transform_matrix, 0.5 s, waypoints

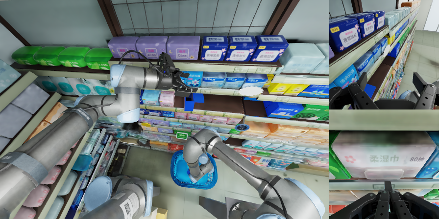R 537 -159 -488, 76 0 -65, 0 -100 0, 0. L 461 -9 382, 39 -83 -41, -91 -42 0, 87. Camera 68 1 765, 53 18 -83, 19 -98 -10
right matrix: 0.650 -0.001 0.760 0.537 0.003 -1.000 -0.004 -0.159 0.760 0.005 -0.650 -0.488; gripper: 0.000
left matrix: 0.172 -0.906 0.387 0.461 -0.369 -0.423 -0.827 -0.009 0.913 0.000 -0.407 0.382; gripper: 0.087

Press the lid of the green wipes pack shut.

right matrix: 0.647 0.000 0.763 0.512 0.001 -1.000 -0.001 -0.157 0.763 0.002 -0.647 -0.421
left matrix: 0.172 -0.906 0.386 0.461 -0.369 -0.423 -0.828 -0.009 0.913 0.000 -0.407 0.382; gripper: 0.088
